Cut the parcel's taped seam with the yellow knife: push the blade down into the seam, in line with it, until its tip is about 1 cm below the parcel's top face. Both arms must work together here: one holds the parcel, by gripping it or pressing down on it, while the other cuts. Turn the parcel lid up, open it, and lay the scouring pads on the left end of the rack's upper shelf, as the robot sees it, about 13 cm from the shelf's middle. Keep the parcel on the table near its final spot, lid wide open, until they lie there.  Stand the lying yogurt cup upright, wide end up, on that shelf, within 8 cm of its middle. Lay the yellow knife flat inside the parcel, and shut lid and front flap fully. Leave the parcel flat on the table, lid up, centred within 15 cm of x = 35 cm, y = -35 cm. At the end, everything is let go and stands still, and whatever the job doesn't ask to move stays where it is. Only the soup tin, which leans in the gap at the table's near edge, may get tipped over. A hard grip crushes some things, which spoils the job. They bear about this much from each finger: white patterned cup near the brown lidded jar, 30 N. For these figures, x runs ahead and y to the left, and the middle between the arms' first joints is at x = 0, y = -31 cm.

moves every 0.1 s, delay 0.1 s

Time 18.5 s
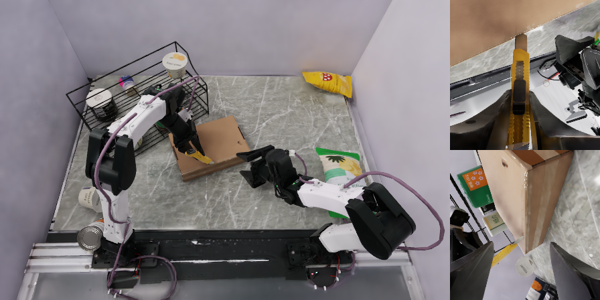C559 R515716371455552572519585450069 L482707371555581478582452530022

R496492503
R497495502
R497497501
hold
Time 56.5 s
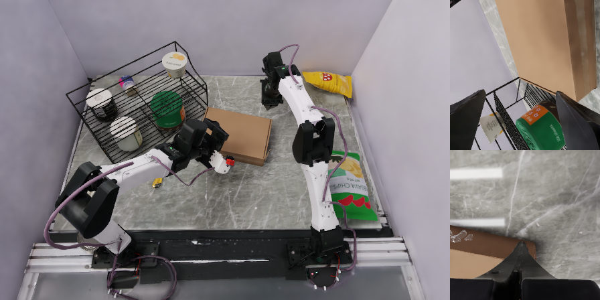C559 R543722435496590543600504499000 L494704389554559560461581456086

R502519481498507499500
R502502470497509499500
R501483467499510500500
R500477465499510500500
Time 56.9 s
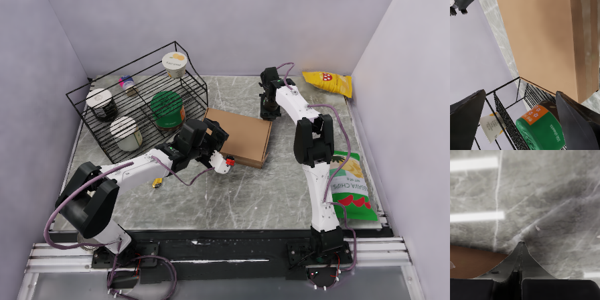C559 R544735428500594535600503494000 L494704389554559560461581456086

R500480463498511500500
R501484463497512500500
R502488461495512500500
R501490461494512500500
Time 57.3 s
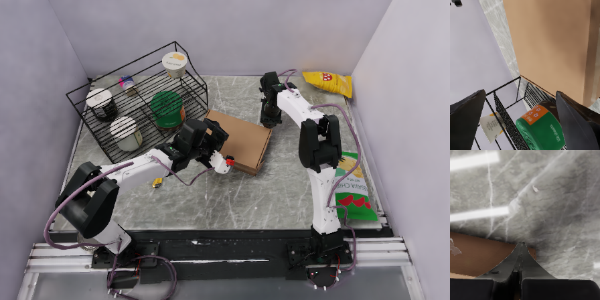C559 R544732418502595532599503485000 L494704389554559560461581456086

R500491460494512500500
R498491458493513500500
R497491455493513500500
R497491455493511500500
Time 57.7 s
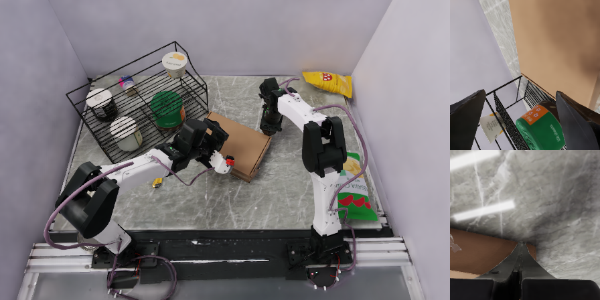C559 R543732409503596527597504475000 L494704389554559560461581456086

R499492455492509499500
R501492466494506499500
R503492476495504499500
R504493483496503498500
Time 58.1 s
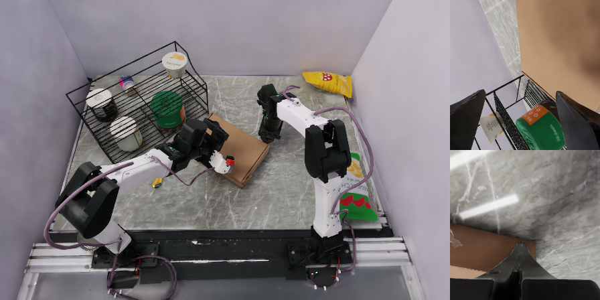C559 R541731400504597523595504468000 L494704389554559560461581456086

R504493485496502498500
R504493485496501498500
R504493485496501498500
R504493487497500498500
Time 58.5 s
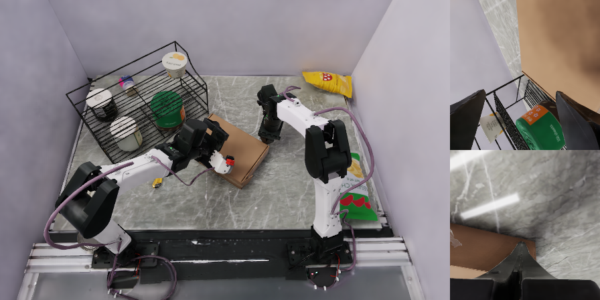C559 R541731400504597523594504467000 L494704389554559560461581456086

R503494490
R502497495
R502501498
R501503501
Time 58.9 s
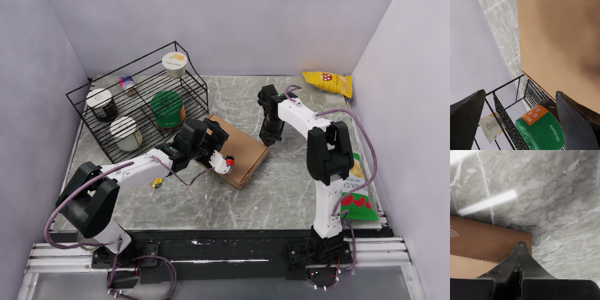C559 R542729396505598520594502467000 L494705389554559560461581455086

R501503502
R501502502
R501502501
R500502501
R500502501
R500502502
R500502502
R500502501
R511491501500498500500
R522480501499496499500
R525470504510482498500
R524459508523468498500
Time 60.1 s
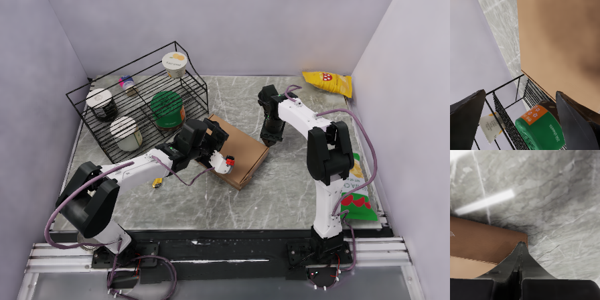C559 R544728396506598519595500469000 L494705389554559560461581455086

R519453500529460499500
R512451497532457500500
R500458494532459508500
R492468489530461514500
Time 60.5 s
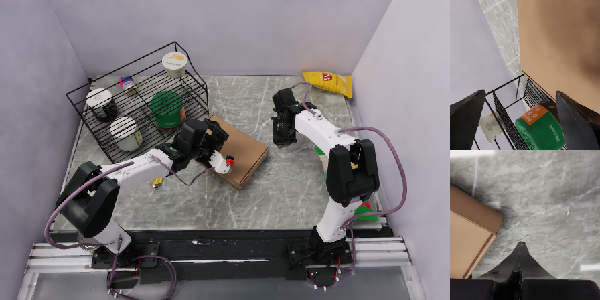C559 R551718390498592539600502501000 L494705389554559560461581455086

R481476483528463521500 L498507502503497498500
R470476481528463526500 L497514504505494495500
R463476482530462527500 L496524501503494497500
R460476483532462526500 L495532496500497500500
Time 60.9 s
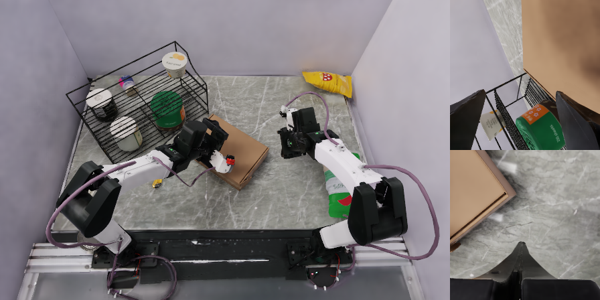C559 R550714379470580551594515532000 L493706391553556563464583456086

R459477484534462524500 L497527494498499501500
R458476484536462522500 L498521494498500501500
R457475485539462521500 L499514494
R457473485541462519500 L499511495
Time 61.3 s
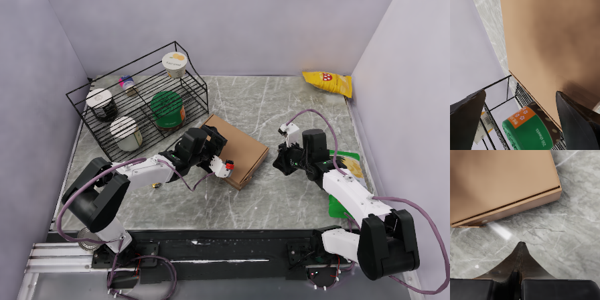C559 R542715369439559553575522562000 L492713390552558563464582454086

R458473486542463518500 L499508494
R458473486543464516500 L499507495
R462479490537471514500 L499508494
R465486493530477511500 L498508494
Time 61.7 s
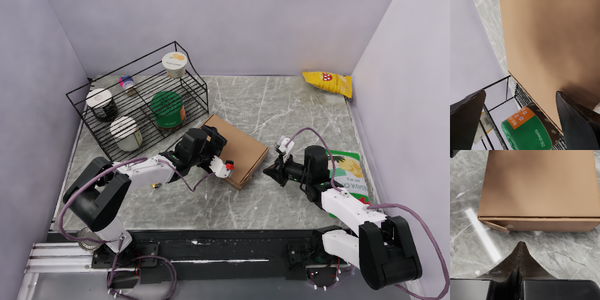C559 R533715363418534545551511585000 L492714390552558563465582455086

R473500499517485507500 L499507495
R480510504506492503500 L499504497
R487505506504495502500 L499503497
R492498505504497502500 L499503498
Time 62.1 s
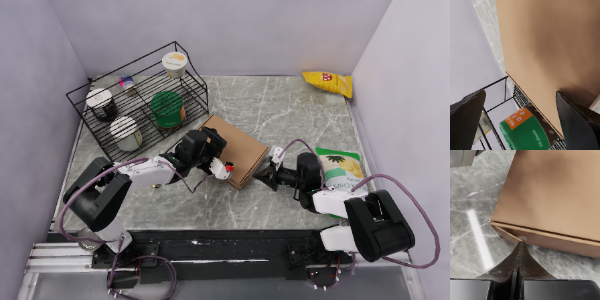C559 R526721360411528536539506592000 L492715389552558563464582454086

R495489507507498503500 L499503498
R496488506507498503500 L499503498
R496489505506498502500 L499503498
R496491504505498502500 L499503498
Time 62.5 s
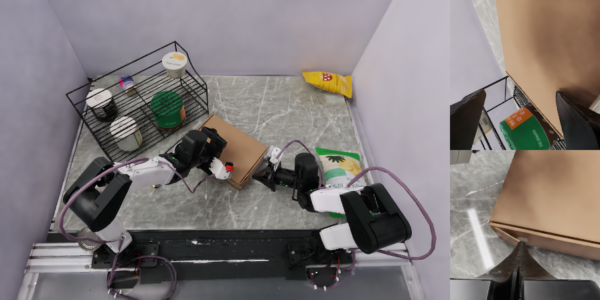C559 R525721361411527536539505592000 L492715389552558563465582455086

R497492503504498502500 L499503498
R497493502503498502500 L499503498
R497496501 L499503498
R498497500 L499503498
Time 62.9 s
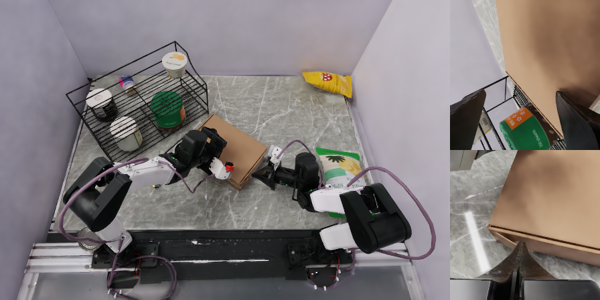C559 R524719362410524537539503592000 L492715389552558563465582455086

R499499500 L499503498
R499498500 L499503498
R499498501 L499503498
R500498502 L499503498
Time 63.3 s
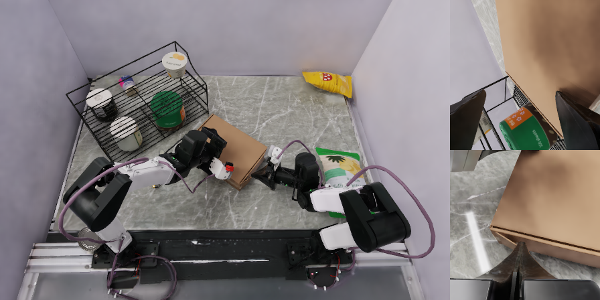C559 R524719362410524536537503593000 L492715389552558563465582455086

R500499502 L500503498
L500502498
L500503498
L499502498
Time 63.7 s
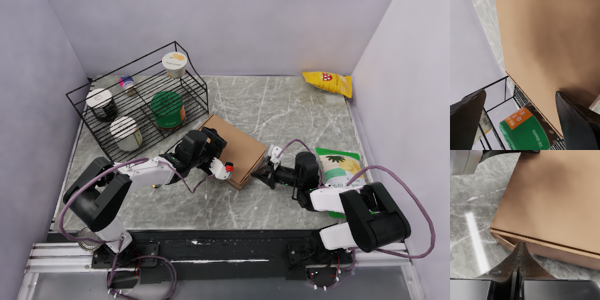C559 R524719362409523535537502593000 L492715389552558563465582455086

L499502498
R501492507504508505500 L499502498
R501483514510516510500 L500502498
R501491511508516509500 L500502498
R502503503503513506500 L499502498
R503507500501508503500 L499502498
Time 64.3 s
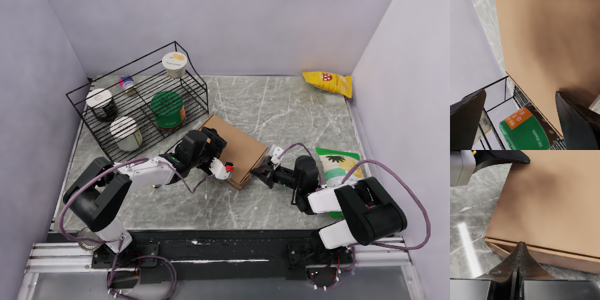C559 R523717364412517543544500590000 L492715389552558563465582455086

R503508498500505501500 L500502499
R503508497501503500500 L500502499
R502508497502503500500 L500502499
R502513495500503499500 L500502500
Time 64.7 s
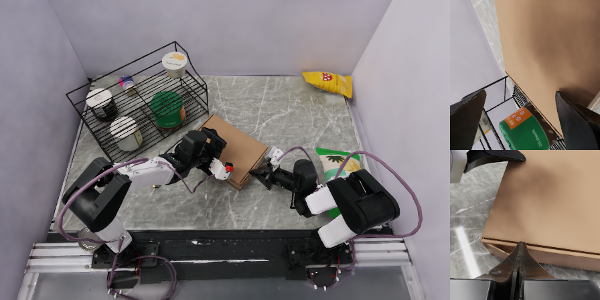C559 R522719364413516546547501588000 L492715389552558563464582454086

R501518493499503497500 L500502500
R501523489496501496500 L500502500
R501528486494500494500 L500502500
R501533482492497493500
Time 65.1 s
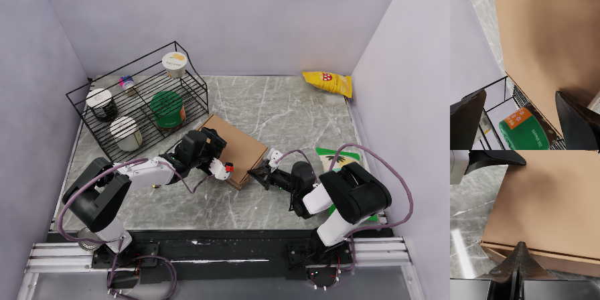C559 R521719365412512546546498589000 L492715389552558563464582454085

R500537478490495491500
R500540475488495490500
R500543472485494489500
R500543472484494490500
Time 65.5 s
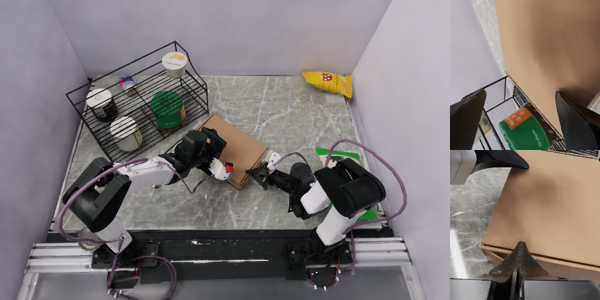C559 R519719365411510545544492589000 L492715389552558563464581454085

R501543472483495490500
R502543473482496491500
R503543473481496491500
R504543474481497491500
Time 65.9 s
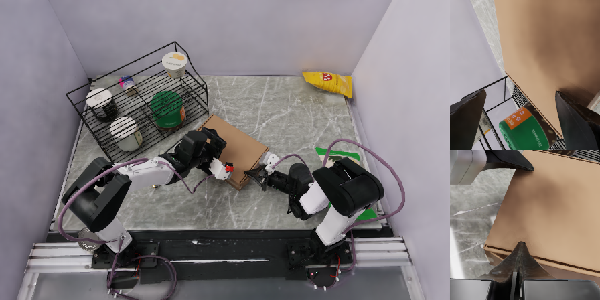C559 R518719364410510543542490590000 L492715389552558563464581454085

R505543475481497491500
R505543475481497491500
R505543475480497491500
R505543475480497490500
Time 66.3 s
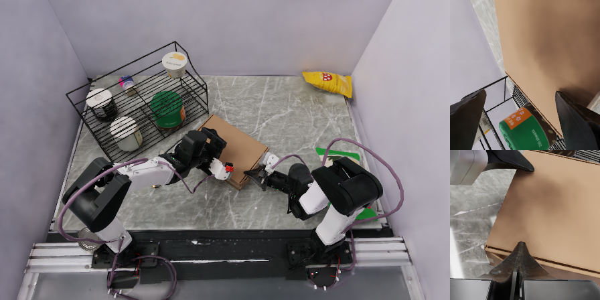C559 R518719364410510543542489590000 L492715389552558563464581454085

R505543475480497490500
R505543475480497490500
R505543475480497490500
R505543475480497490500
R505543475480497490500
R505543475480497490500
R500500500500500500500
hold
R500502499
R501503499
R501504499
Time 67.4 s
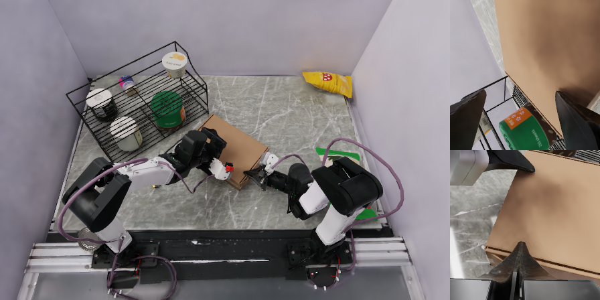C559 R518719364410510543542489590000 L492715389552558563464581454085

R504505496495500498500
R507507492492500496500
R513509490487500495500
R517512487484500495500
R520512489483501495500
R520513488483502495500
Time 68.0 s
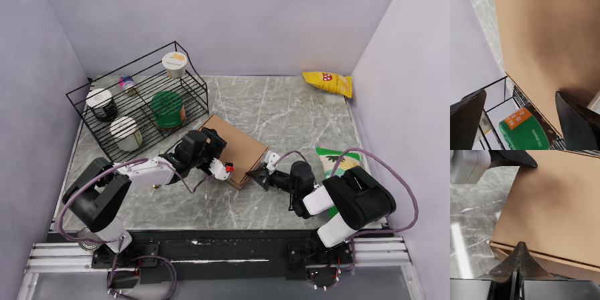C559 R520719362410515541541494591000 L492715389552558563464581454085

R517510489485501496500
R515505492489501497500
R509502499496501499500
R503499504502501501500
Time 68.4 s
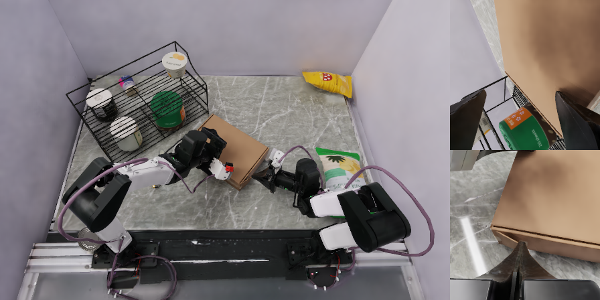C559 R525720361411522541543503590000 L492715389552558563464581454085

R498502504502501501500
R497504504500501500500
R498501503
R499497504
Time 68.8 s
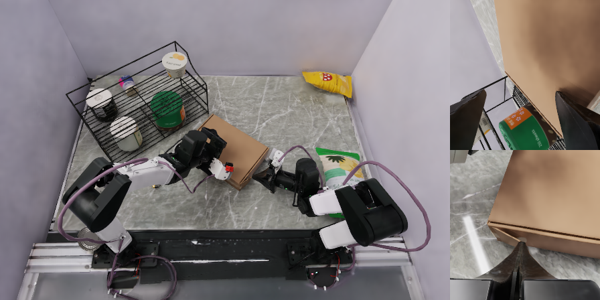C559 R525722361412523541543504590000 L492715389552558563464581454085

R500496504
R500497504
R500497503
R500497503
R500497503
R500497503
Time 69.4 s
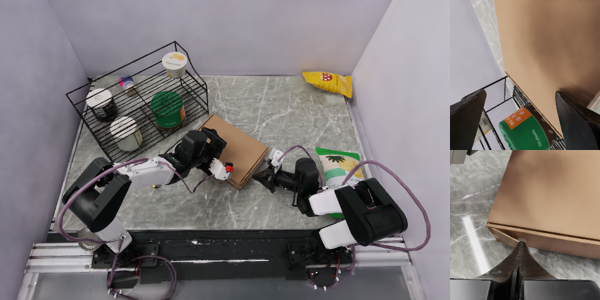C559 R525722361412523541543504590000 L492715389552558563464581454085

R500497502
R500497501
R500498500
hold
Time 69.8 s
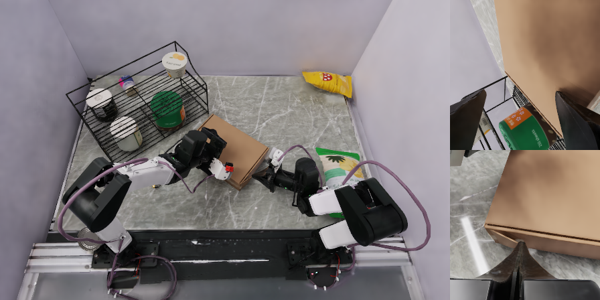C559 R525721362412523542544504590000 L492715389552558563464581454085

hold
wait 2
R500498500501501500500
R501496501502502500500
R499494502502505501500
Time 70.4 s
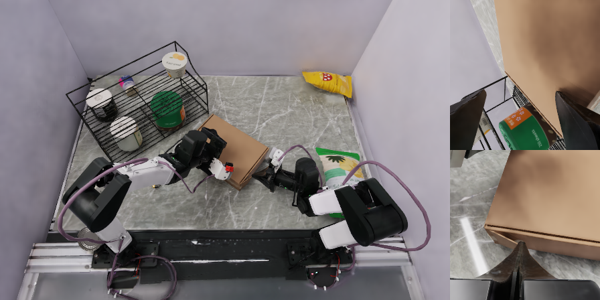C559 R525721362412522543544503590000 L492715389552558563464581454085

R498494503502508502500
R497499501501509501500
R498504499499509500500
R501509496498506499500
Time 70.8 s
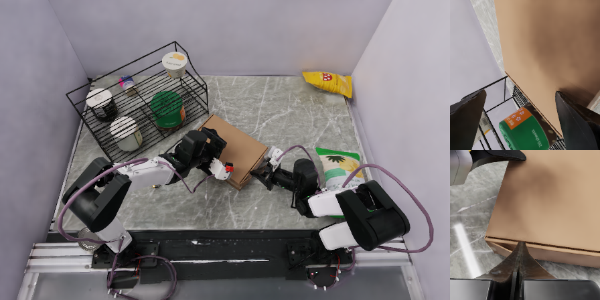C559 R523718363414519547548500588000 L492715389552558563464581454085

R502511495497503499500
R504510495497502499500
R504511495497501499500
R504512494496501498500
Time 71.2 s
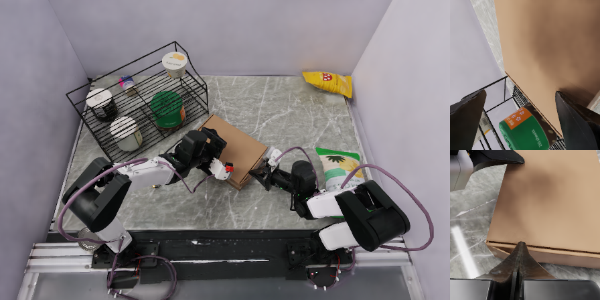C559 R522717363415518550550500586000 L492715389552558563464581454085

R504512494496500498500
R504513493496500498500
R504513493496500498500
R504512494496501498500
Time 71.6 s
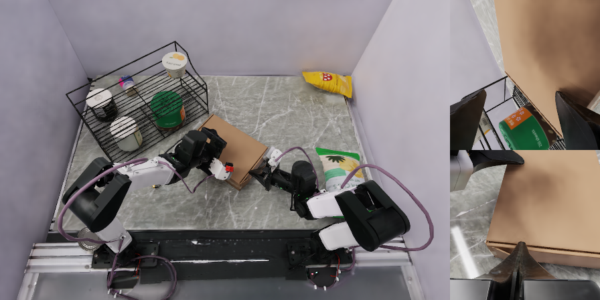C559 R522717363415518550550500586000 L492715389552558563464581454085

R503509497497501499500
R502506499
R501504500
hold
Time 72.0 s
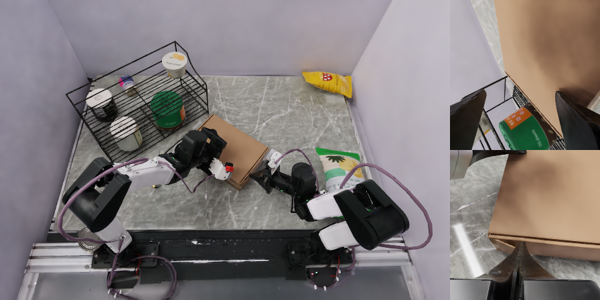C559 R523720362415520549550502586000 L492715389552558563464581454085

R499498500
R499498501
R500498501
R500498501
hold
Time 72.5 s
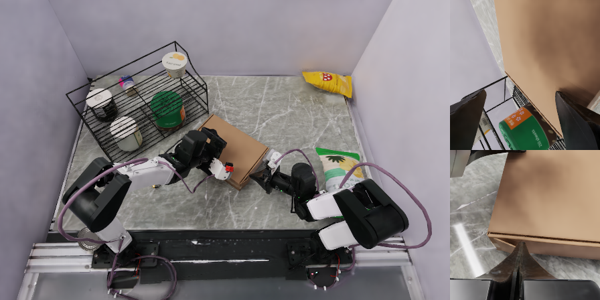C559 R523720362416521549551502586000 L492715389552558563464581454085

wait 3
R500499501501500500500
R499499501503500501500
R498501501503500501500
R498503501503500501500
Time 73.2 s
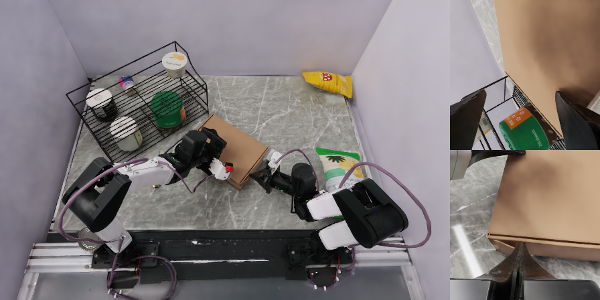C559 R523720362415520550551502586000 L492715389552558563464581454085

R498507499501500500500
R498510497500499499500
R498509497
R499505498
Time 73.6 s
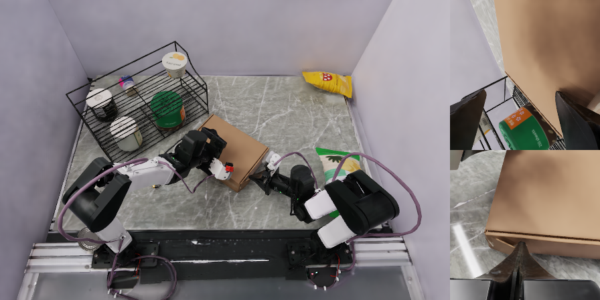C559 R523723362416520550551502586000 L492715389552558563464581454085

hold
R499498499
hold
hold
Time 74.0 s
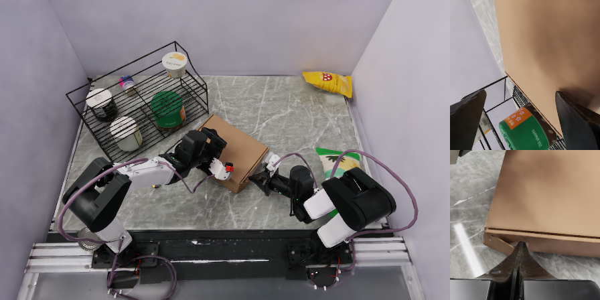C559 R522724361416521549551502586000 L492715389552558563464581454085

hold
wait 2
R497499498502499501500
R495500497503498501500
R493504494502496500500
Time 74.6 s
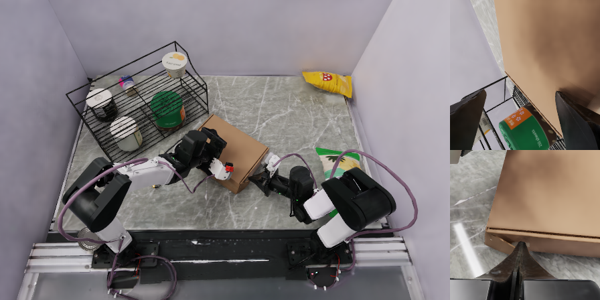C559 R522724361415520549550502586000 L492715389552558563464581454085

R494510493501495499500
R494512491499495498500
R493514489498494497500
R493512489498495497500
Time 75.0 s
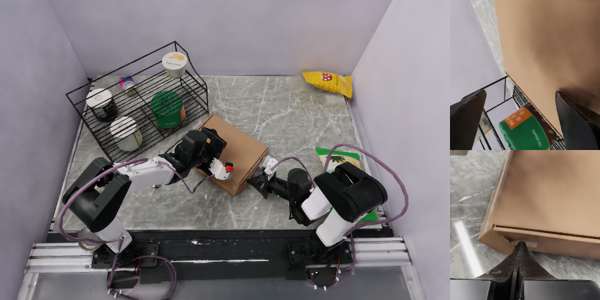C559 R520726359414521546548501588000 L492715389551558563464581454085

R493510489498495498500
R495509491498496498500
R496507493498497499500
R498505496
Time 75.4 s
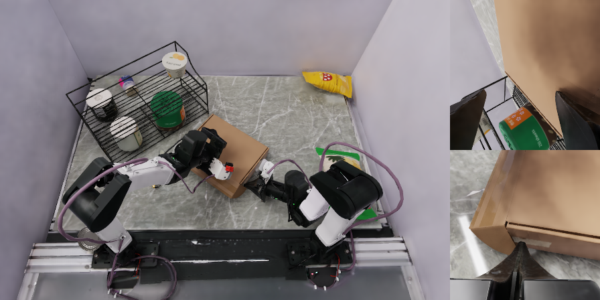C559 R518728356412523543544501590000 L492715389551558563464581454085

R499505497
R500505497
R500504498
R500504498
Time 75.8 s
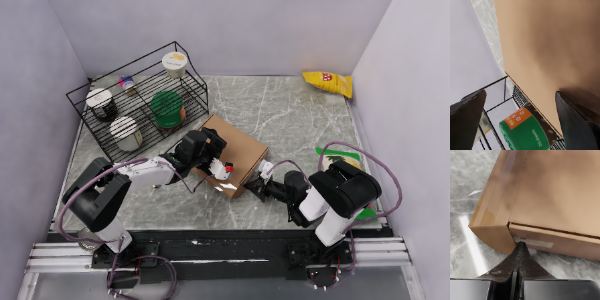C559 R518729356412523542543501590000 L492715389551558563464581454085

R500504498
R500503498
R499502498
hold
